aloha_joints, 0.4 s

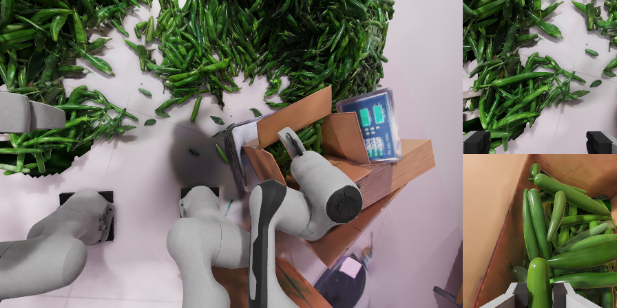R joints -18 -47 -31 -166 -36 139 78, 258 -474 315, 25 -24 -94, -79 -61 -5, 17. L joints -1 -38 0 -159 -1 120 45, 326 208 310, -2 -1 -100, -2 -100 1, 78. Camera 307 -121 826, -11 -28 -96, 4 -96 27
[-0.018, -0.666, -0.003, -2.776, -0.011, 2.092, 0.788, 1.00, -0.308, -0.823, -0.535, -2.896, -0.620, 2.434, 1.355, 0.21]

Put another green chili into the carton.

[-0.018, -0.666, -0.003, -2.776, -0.011, 2.092, 0.788, 1.00, -0.326, -0.771, -0.548, -2.922, -0.654, 2.512, 1.371, 0.17]
